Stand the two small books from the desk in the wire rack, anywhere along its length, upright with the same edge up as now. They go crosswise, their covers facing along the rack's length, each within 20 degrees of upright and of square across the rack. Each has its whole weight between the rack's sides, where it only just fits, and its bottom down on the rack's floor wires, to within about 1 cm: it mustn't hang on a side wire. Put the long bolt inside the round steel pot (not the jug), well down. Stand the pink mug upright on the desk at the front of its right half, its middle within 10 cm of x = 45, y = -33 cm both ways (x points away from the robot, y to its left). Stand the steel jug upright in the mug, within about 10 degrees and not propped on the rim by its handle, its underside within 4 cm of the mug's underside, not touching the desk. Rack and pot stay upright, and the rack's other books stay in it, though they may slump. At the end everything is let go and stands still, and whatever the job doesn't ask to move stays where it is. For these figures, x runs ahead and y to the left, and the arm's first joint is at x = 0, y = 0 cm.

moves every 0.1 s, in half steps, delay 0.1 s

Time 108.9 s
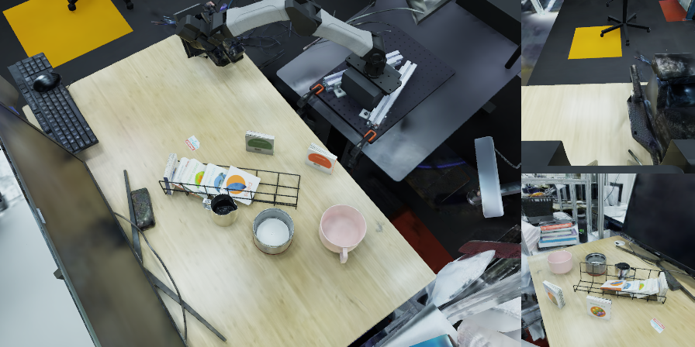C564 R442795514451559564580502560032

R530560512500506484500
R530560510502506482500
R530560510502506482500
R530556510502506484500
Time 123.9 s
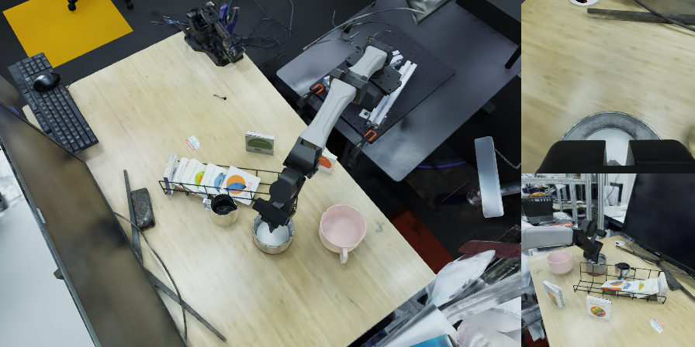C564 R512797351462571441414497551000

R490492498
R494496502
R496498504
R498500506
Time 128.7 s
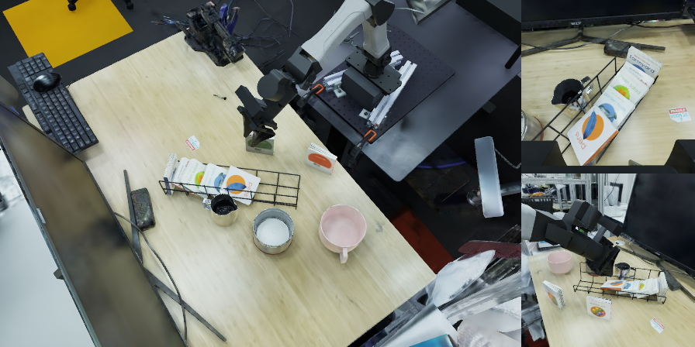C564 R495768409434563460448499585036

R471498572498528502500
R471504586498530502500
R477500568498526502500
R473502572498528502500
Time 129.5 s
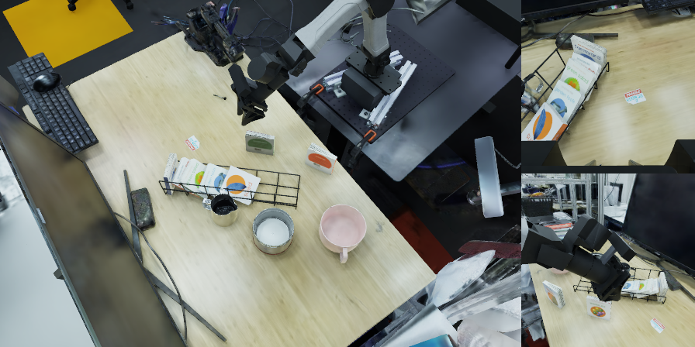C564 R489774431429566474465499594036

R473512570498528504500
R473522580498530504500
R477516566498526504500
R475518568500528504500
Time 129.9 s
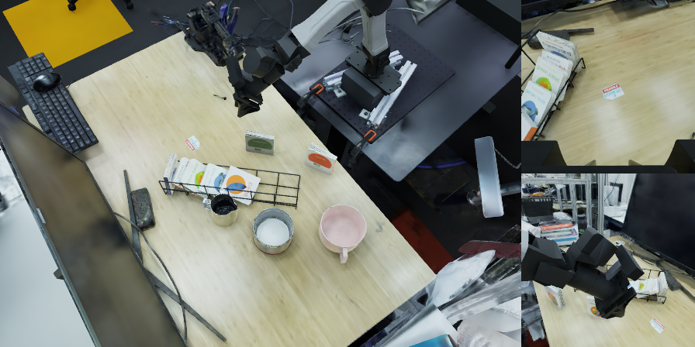C564 R486778441428567482475499597036

R473522564498528504500
R473536574500530502500
R479536562500526500500
R481552562502526496500
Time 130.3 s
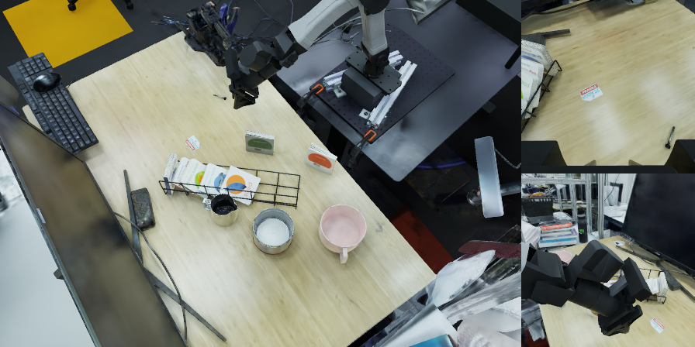C564 R483780451426566490486499599036

R483568558502524494500
R485590566504526490500
R493588560504524488500
R493580562504524490500
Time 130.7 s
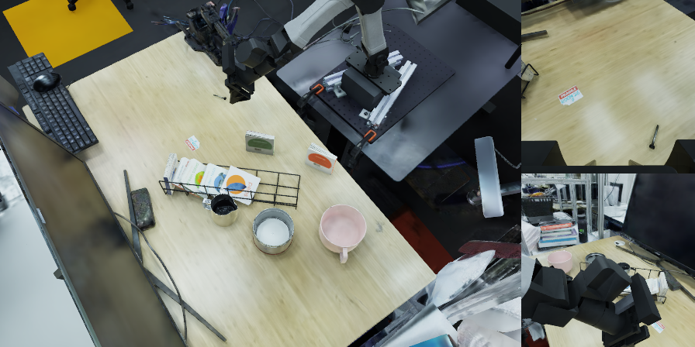C564 R481788459427568496494499600036

R489564556504524494500
R485556554502524498500
R487554552502522498500
R491552548502520496500
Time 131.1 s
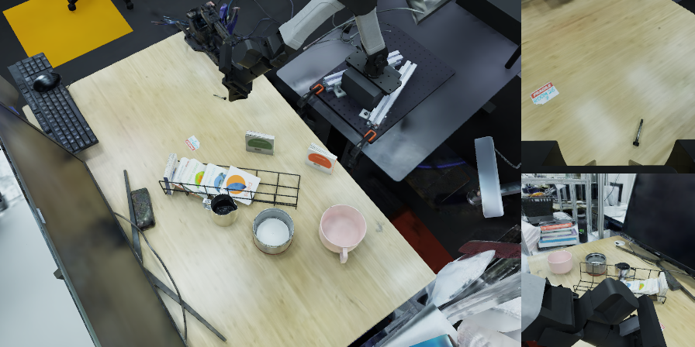C564 R479792465427569501500498600036

R496546534502516496500
R498542528502516496500
R498542526502516496500
R498544530502516496500
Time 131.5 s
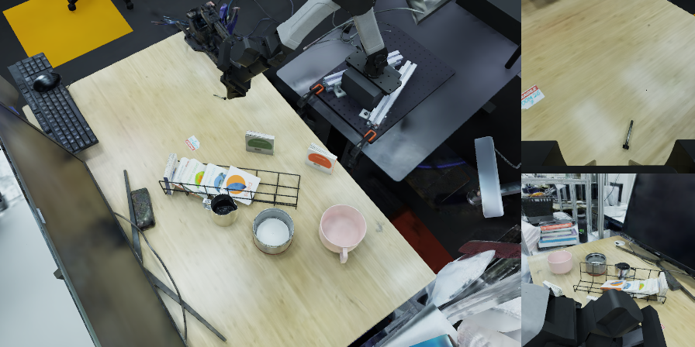C564 R478794468427569504503498600036

R500546534502516494500
R500546534504516494500
R502544532504516494500
R502540526502514494500
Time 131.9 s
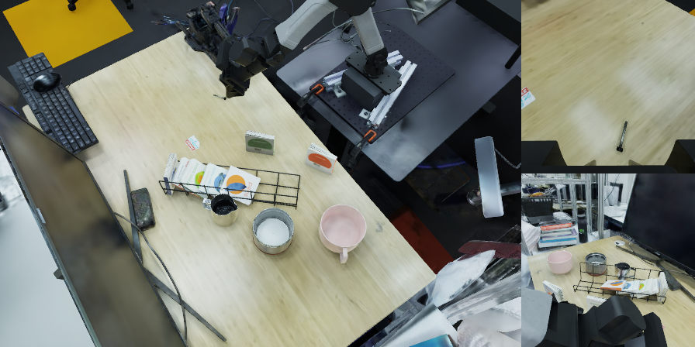C564 R477797471428569506506498600036

R502536520502512496500
R502532518502512496500
R502532516502510496500
R504534516502510496500
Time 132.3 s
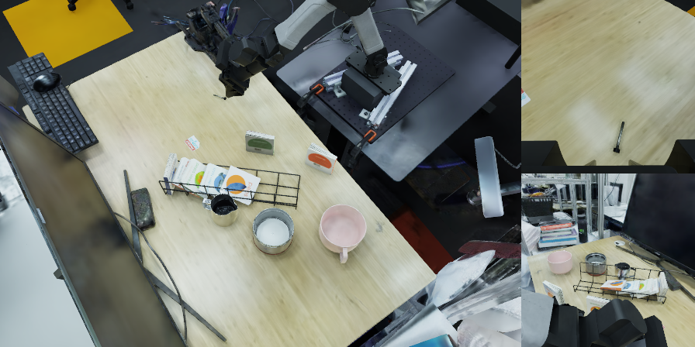C564 R477797472428569507507498600036

R504534516502510494500
R506530514502510494500
R504518510502508496500
R502504506
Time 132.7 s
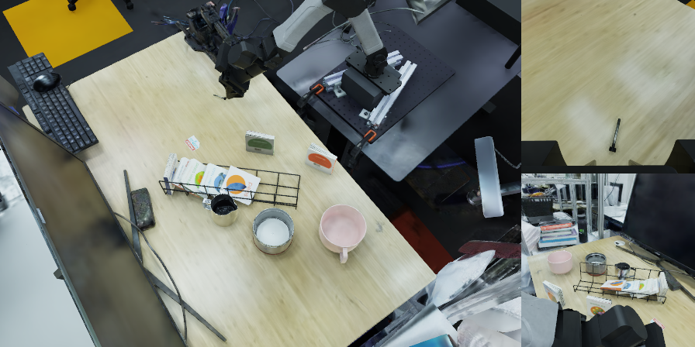C564 R477801473430570510511497599036

hold
hold
hold
hold
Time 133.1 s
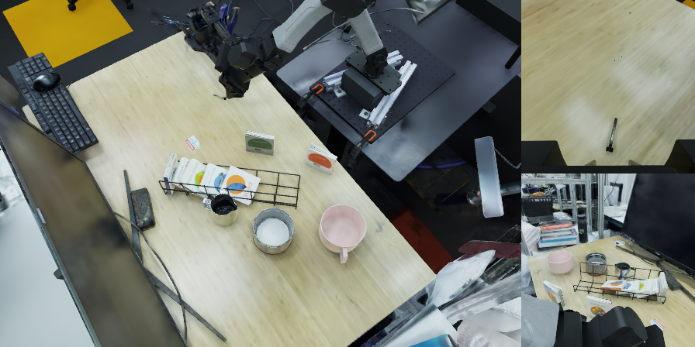C564 R477801474430570511513496599036

R484508500
R472516502
R466518502
R460512500
R460502496498496506500
R462494494498496506500
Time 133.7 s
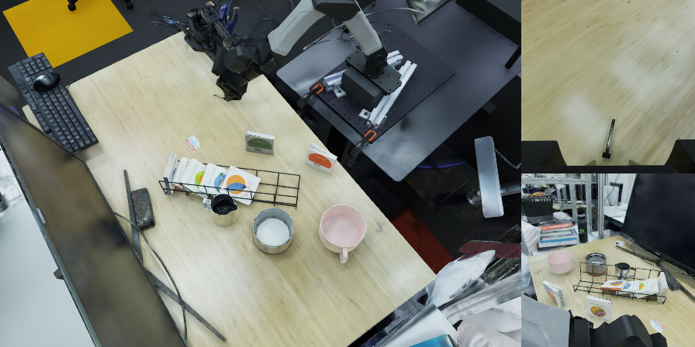C564 R475807475432572513514495599036

R466496494498494506500
R466498492498494506500
R468498492498494506500
R468498490498494506500
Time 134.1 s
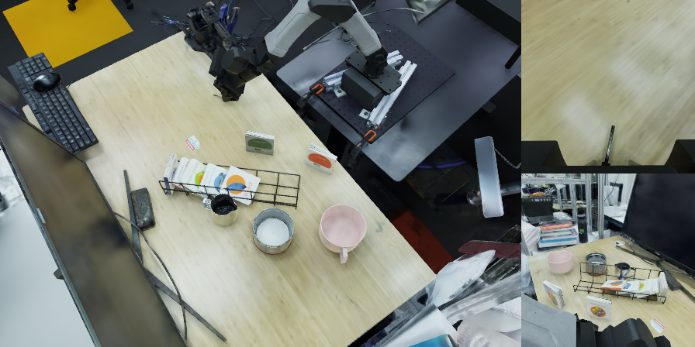C564 R473808475432572513514495599036

R468500492498494508500
R470504492498494506500
R474502492498494506500
R476502492498494504500
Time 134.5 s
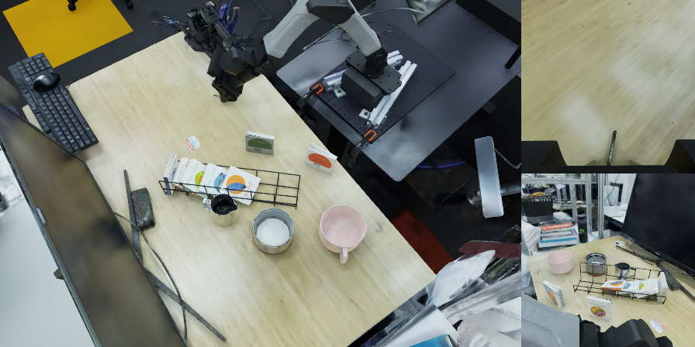C564 R471809475431571513515496599036

R500500500500500500500
hold
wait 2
R500500500500496502464
R500500500498492504464
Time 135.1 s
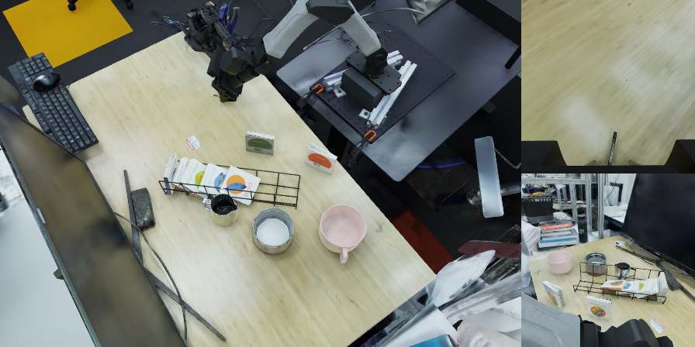C564 R471809475431571513515496599029

R500500500498494504478
R502500500500494502494
R504500498500494498494
R504500498500492498494
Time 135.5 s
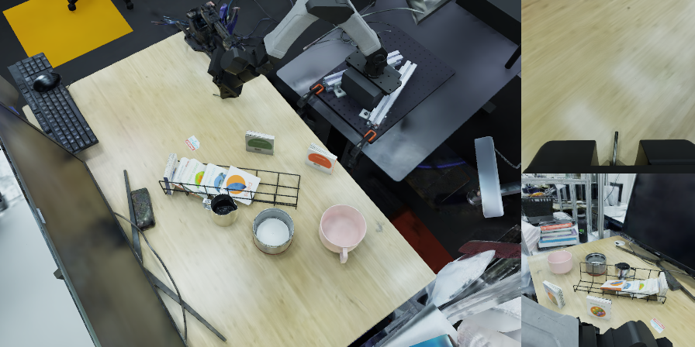C564 R471809475429570513515497599007

R504500498500492498494
R504500498500494498494
R506500498
R506500498
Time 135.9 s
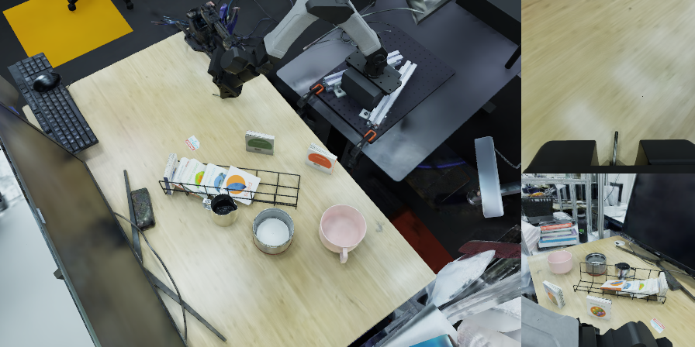C564 R471809475429570512514497599007

R506500500
R506500498
R506500498
R506500500
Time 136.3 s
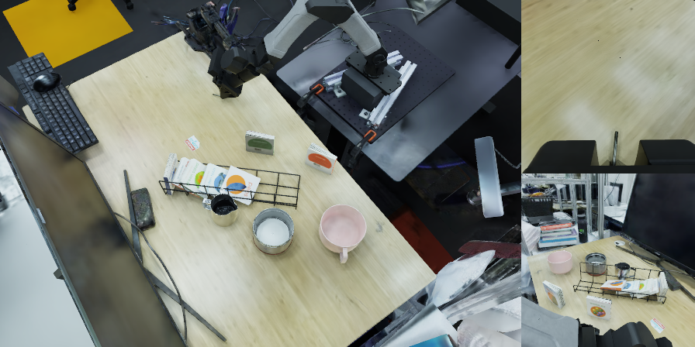C564 R471809475429569511513497599007

R506500500
R504502500
R504500498
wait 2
R502500500500500498514
R504500500500500498512
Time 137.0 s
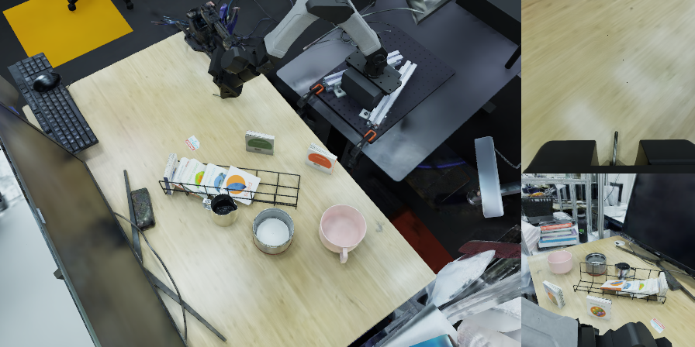C564 R471809475429570511513497599007

R502500498500500498511
R500500494
hold
hold
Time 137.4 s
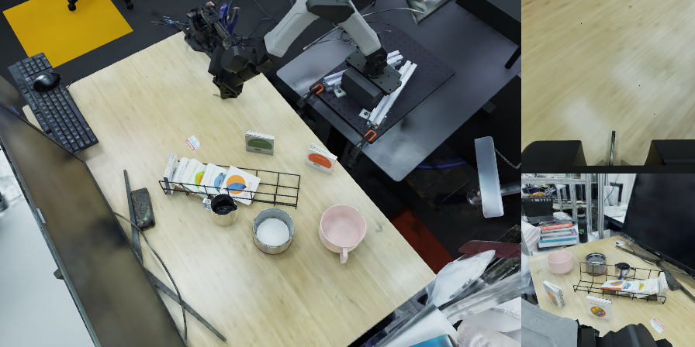C564 R471809476430570511512497599018

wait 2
R496496500
R494492500
R488494502
R482494504
R476494506
R474494504
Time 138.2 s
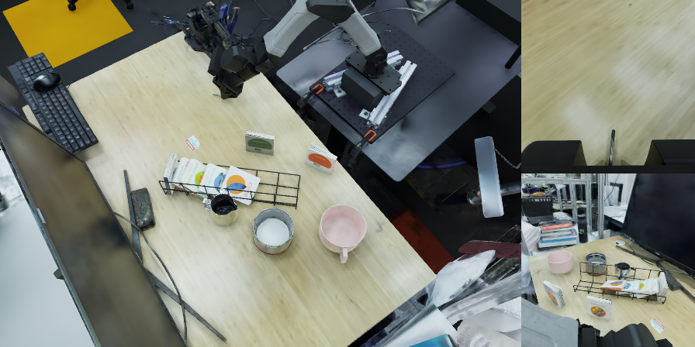C564 R472809476431572511512496599018

R474498500
R470502500500500508500
R470502500500500508500
R470502500500500508500
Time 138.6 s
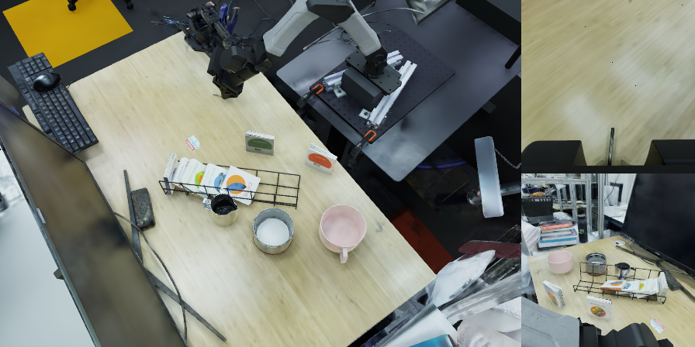C564 R472809476432573511512496599018

R470502500500500508500
R470502500500500508500
R470502500500500508500
R474502500500500508500
R480502500500500508500
R482502500500500508500
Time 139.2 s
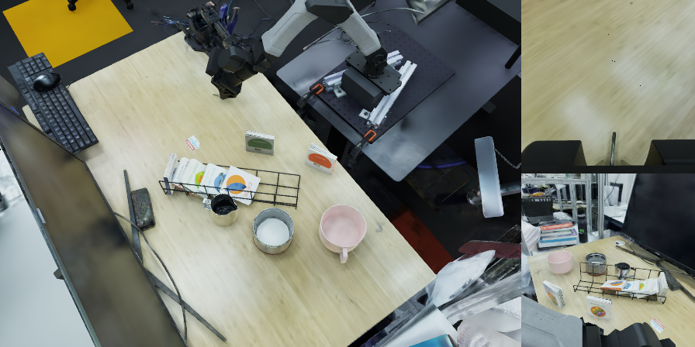C564 R471809476432573511512496599018

R482502500498498508500
R482490500498498508500
R482478500500500508500
R482478502500500508500
R482480502500500508500
R484486502500500506500
R484492502500500506500
R484494502500500506500
R484500502500500506500
R484502502500500506500
R484502502500500506500
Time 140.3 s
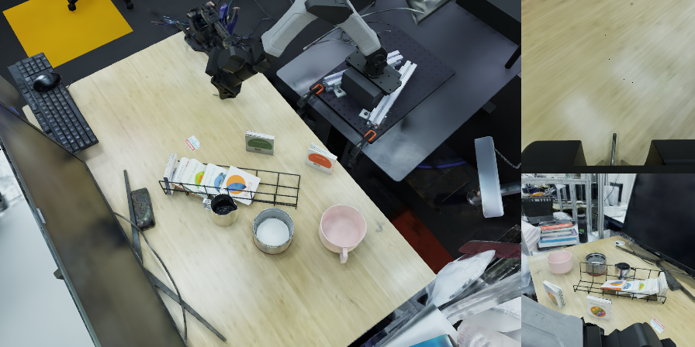C564 R470809476432572511512496599018

R484502502500500506500
R484502502500500506500
R486502502500500506500
R488502500500500506500
R488502502
R490502502
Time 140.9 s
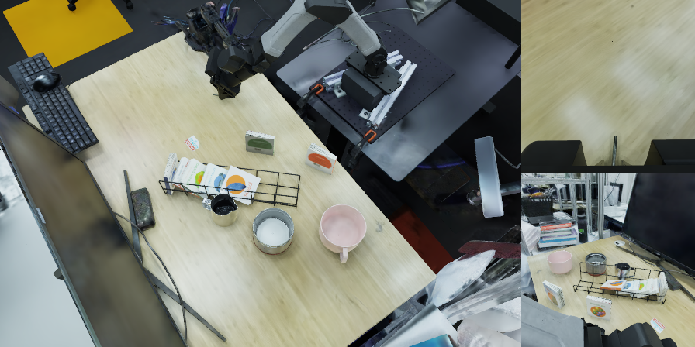C564 R470809476431572511512496599018

R492502502
R494502502
R496502502500500502482
R498502502500500502482
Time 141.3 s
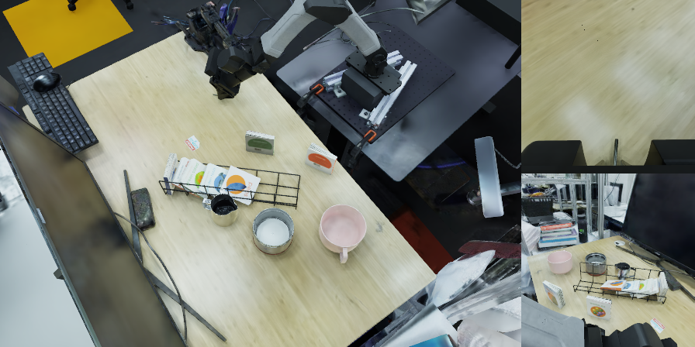C564 R469809476430571510512497599012

R502502504500500500495
R506502506
R506502506
R506502506
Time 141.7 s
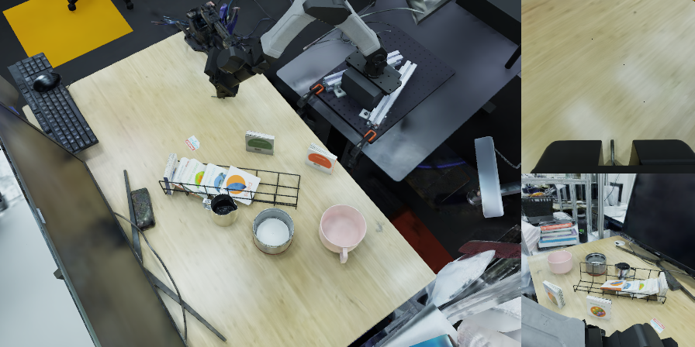C564 R468809475429569510511498599002

R506502506
R506502504
R506502504
R506502504
R506502506
R506502504
R506502504
R506502504
R496458494500500506498
R486412484498498516498
R486400458498492520498
R487386434496486522498
R489386426496484522498
R497396408496480518498
R505410400498478514498
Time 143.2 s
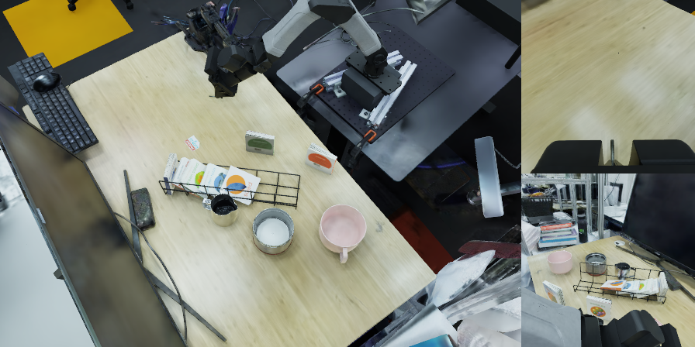C564 R467802470425566506507499600002

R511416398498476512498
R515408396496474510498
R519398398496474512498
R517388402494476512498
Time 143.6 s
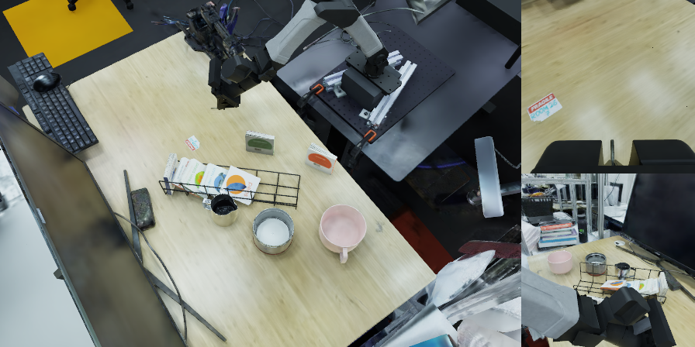C564 R470800457425566498496498600002

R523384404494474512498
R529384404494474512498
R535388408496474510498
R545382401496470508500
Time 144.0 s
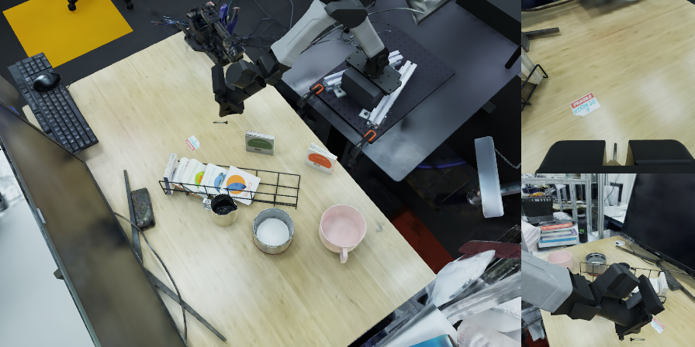C564 R474792443424564488483498599000

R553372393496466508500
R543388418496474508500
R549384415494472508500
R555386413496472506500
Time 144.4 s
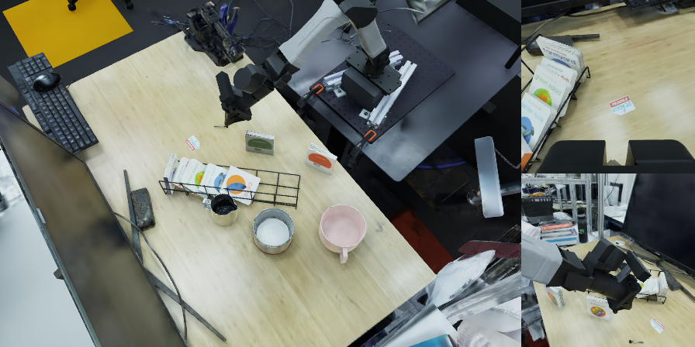C564 R479782429425562478470498595000

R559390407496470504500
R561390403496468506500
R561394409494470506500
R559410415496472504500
